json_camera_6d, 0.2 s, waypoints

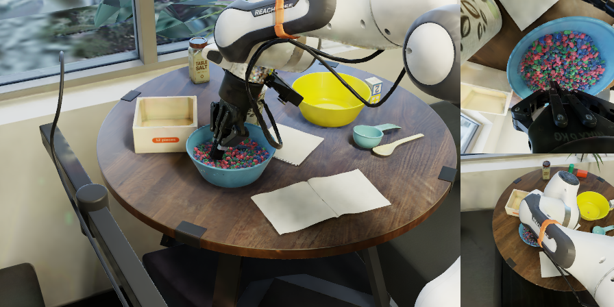R -26 -2 1283, -33 86 40, 39 51 -76, 4. Camera 759, 0 -83 -55
{"arm": {"position": [-0.026, -0.002, 1.283], "rotation": [0.860, 0.091, 0.503, 0.394, 0.510, -0.765], "gripper": 0.004}}

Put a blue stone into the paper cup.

{"arm": {"position": [-0.017, -0.043, 1.275], "rotation": [0.920, 0.189, 0.343, 0.197, 0.534, -0.822], "gripper": 0.000}}
